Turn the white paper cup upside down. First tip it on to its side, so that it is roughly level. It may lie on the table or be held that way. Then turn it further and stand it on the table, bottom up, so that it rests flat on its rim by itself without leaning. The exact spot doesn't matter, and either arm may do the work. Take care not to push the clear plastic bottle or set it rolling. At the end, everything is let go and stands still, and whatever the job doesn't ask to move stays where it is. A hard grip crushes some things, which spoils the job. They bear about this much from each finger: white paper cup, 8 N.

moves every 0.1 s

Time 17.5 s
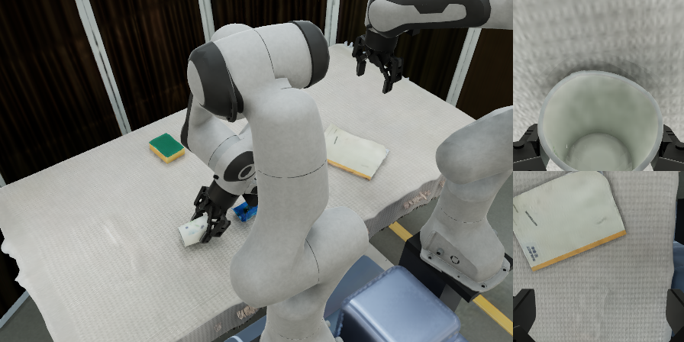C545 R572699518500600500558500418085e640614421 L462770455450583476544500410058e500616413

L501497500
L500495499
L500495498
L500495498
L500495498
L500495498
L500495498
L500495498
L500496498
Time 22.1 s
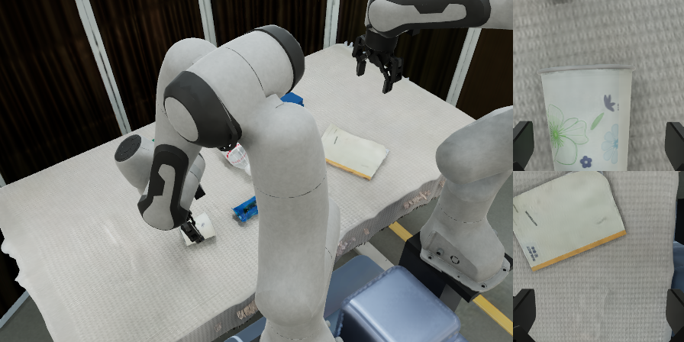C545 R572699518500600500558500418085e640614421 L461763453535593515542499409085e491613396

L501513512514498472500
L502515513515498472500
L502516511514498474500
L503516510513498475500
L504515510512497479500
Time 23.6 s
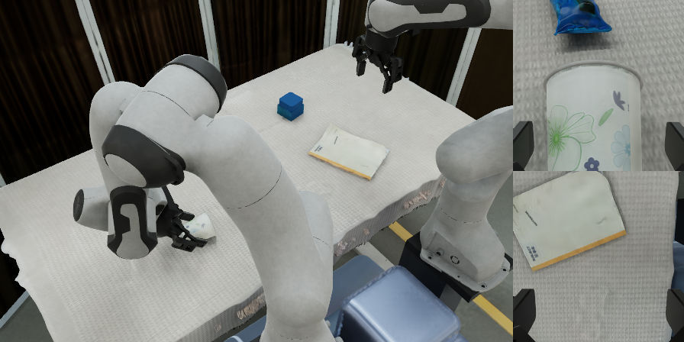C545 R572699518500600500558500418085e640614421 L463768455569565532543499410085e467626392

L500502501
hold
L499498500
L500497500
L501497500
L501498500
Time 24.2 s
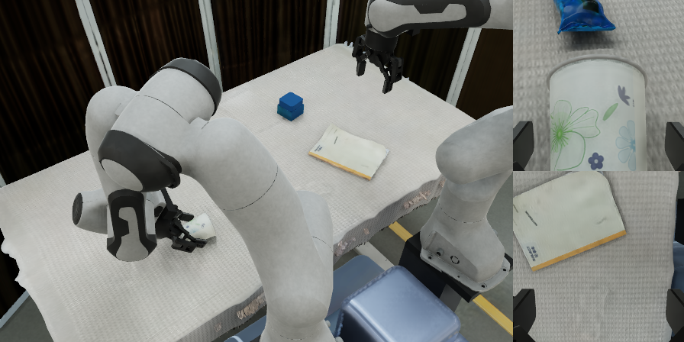C545 R572699518500600500558500418085e640614421 L463769456570564534544500410085e465627392

L501498499
L501498499
L500498498
L500498498
L500498498500500501473
L500498498500500501473
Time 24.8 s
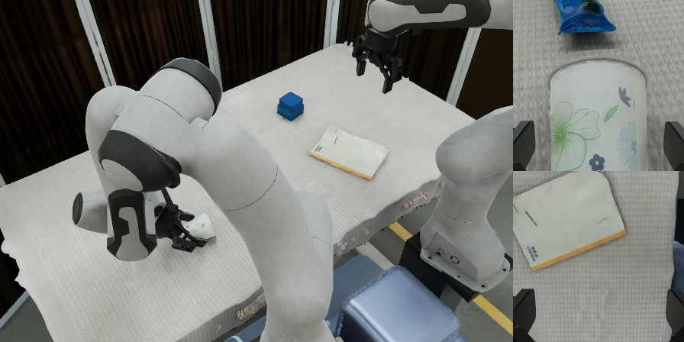C545 R572699518500600500558500418085e640614421 L463769456570563534544500410076e465627392

L501498498500500501474
L501498499499501501489
L501498499
L502499498
L502500498
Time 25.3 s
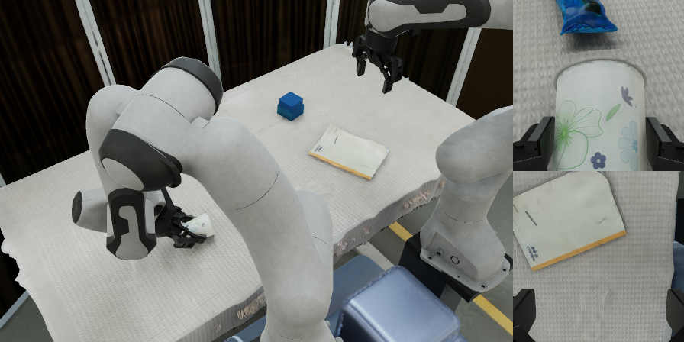C545 R572699518500600500558500418085e640614421 L463768456569564534544500410058e466627392

L502500497
L502501498
L502501498
hold
L500492499
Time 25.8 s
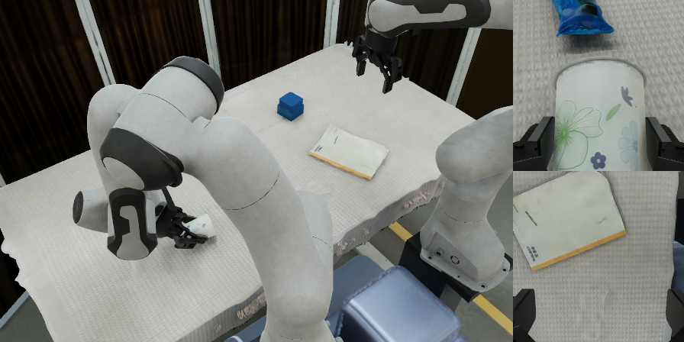C545 R572699518500600500558500418085e640614421 L464768456569564533543500410058e467626392

L500483500
L499477500498500503500
L499474499497500506500
L500476499494499510500
L501480499493499513500
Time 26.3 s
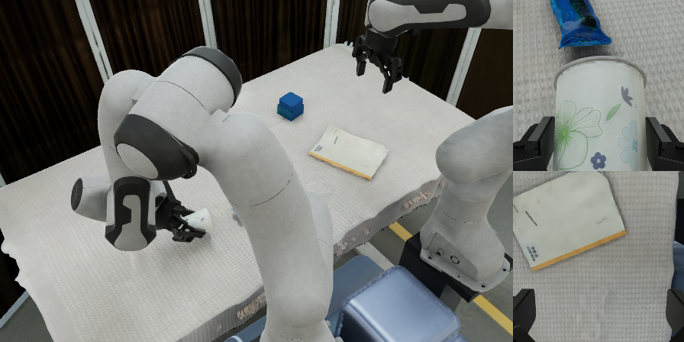C545 R572699518500600500558500418085e640614421 L463762455567567532542501409058e473622392

L501486500490498518500
L501491500489498522500
L501493500488498525500
L501493498487498526500
L499493497487498526500
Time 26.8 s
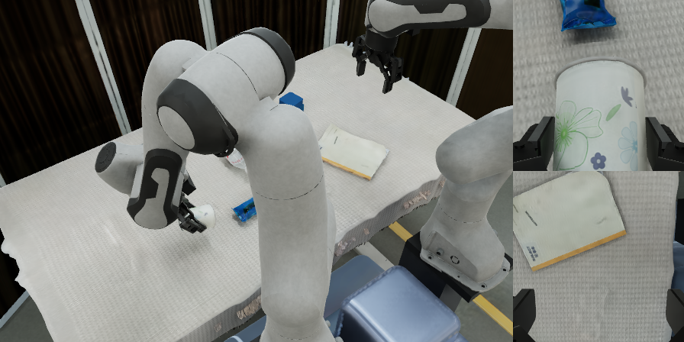C545 R572699518500600500558500418085e640614421 L463758456544587522543501410058e491613394

L498493495487499526500
L497494495487500526500
L496495496487500526500
L496496497487500526500
L497497499488499526500
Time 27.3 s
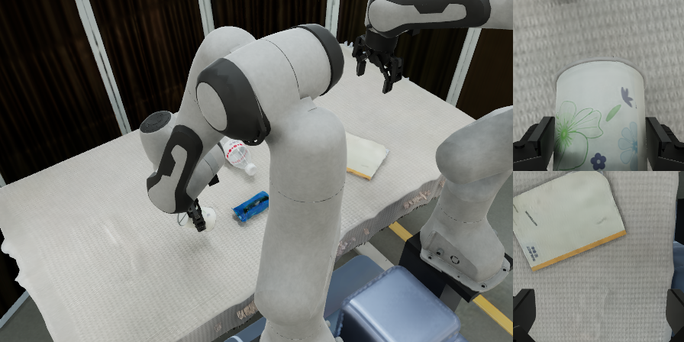C545 R572699518500600500558500418085e640614421 L462757454513599504542498409058e505609394

L497498500489499526500
L497498501490499525500
L497499502491499524500
L497499503492500524500
L495499504492500524500
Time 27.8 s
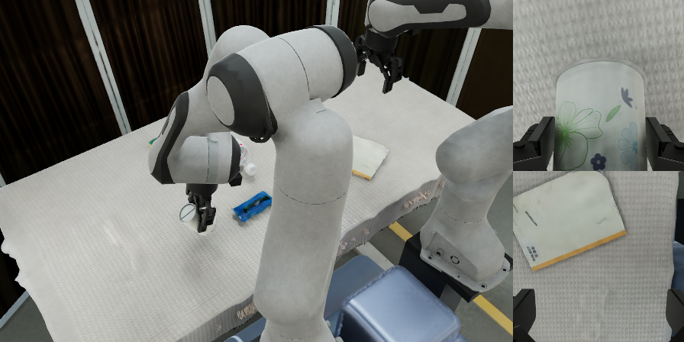C545 R572699518500600500558500418085e640614421 L462757453480597489542499409058e509608394

L494500503491499524500
L493501506490499524500
L493502511490499524500
L496506516491500523500
L499511519491500521500
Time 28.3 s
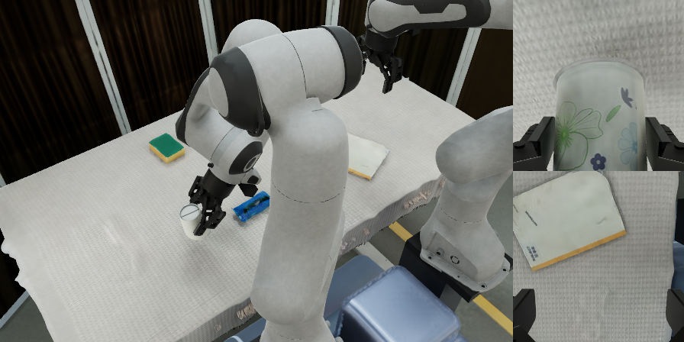C545 R572699518500600500558500418085e640614421 L460754449447581475543499410058e509609397

L500515519492500518500
L501517519493499515500
L501517518497499508500
L500517518499499503500
L498515516
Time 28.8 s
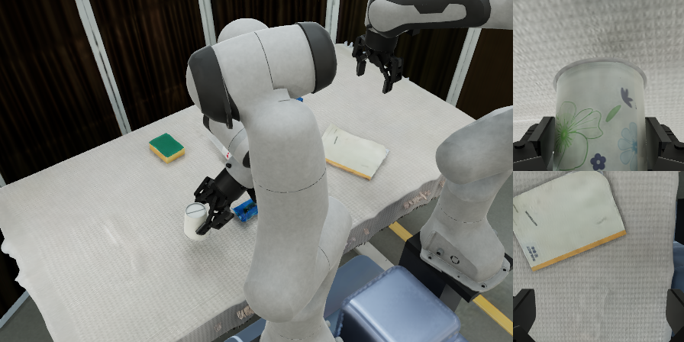C545 R572699518500600500558500418085e640614421 L461755450434568468542499409058e501612405

L496512514
L497511514
L497511513
L499512511
L501512506
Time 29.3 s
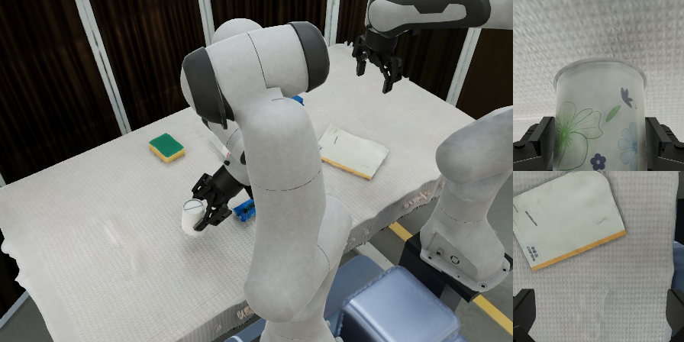C545 R572699518500600500558500418085e640614421 L459756454433568469543501410058e499614406

L503511502
L504508499
L503503498
hold
L499496499
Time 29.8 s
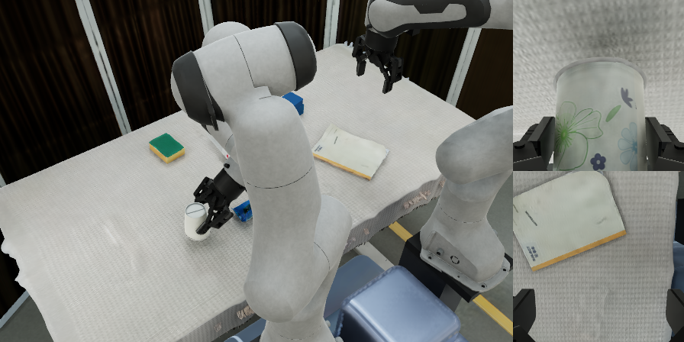C545 R572699518500600500558500418085e640614421 L460759454435569468544499410058e495616408

L499495500
L499495500
L499495500
L499495499
L499495499
L499495499
L499496499
L500496499
L500498498
L501499498
L502500497
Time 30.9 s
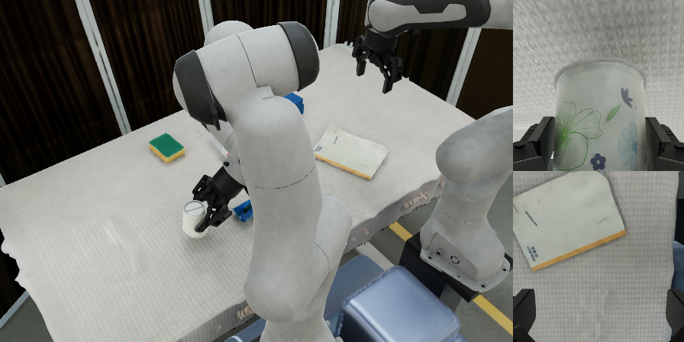C545 R572699518500600500558500418085e640614421 L459758455435569469544500410058e496615408

L502501497
L502501498
hold
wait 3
L500507501
L500513501
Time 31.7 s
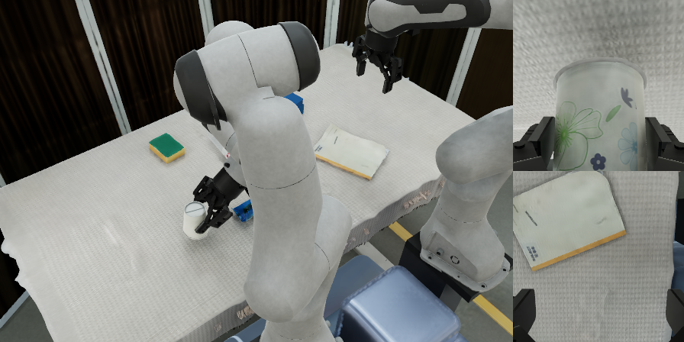C545 R572699518500600500558500418085e640614421 L460758454434569469543500410058e496615408

L500518501
L501520500
L502523500
L503525501
L503526501501497498500
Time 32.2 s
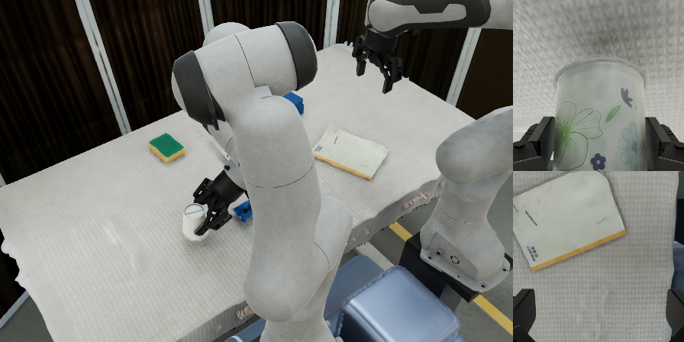C545 R572699518500600500558500418085e640614421 L459759454433568470541500409058e495616409

L502526502501497499500
L502525503
L501524504
L501521505
L500519505
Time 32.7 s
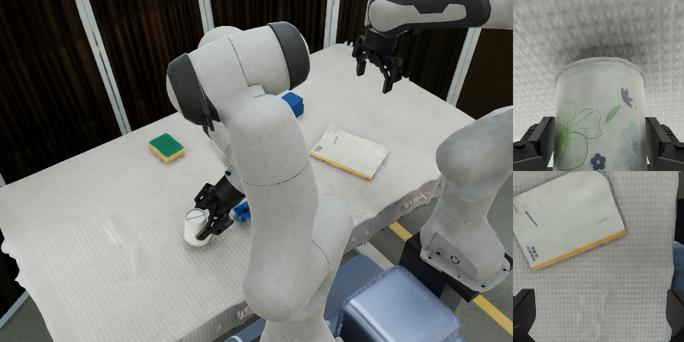C545 R572699518500600500558500418085e640614421 L460763452434569470541500409058e493617411

L499516506
L499515506
L499515506
L499515506
L500515505
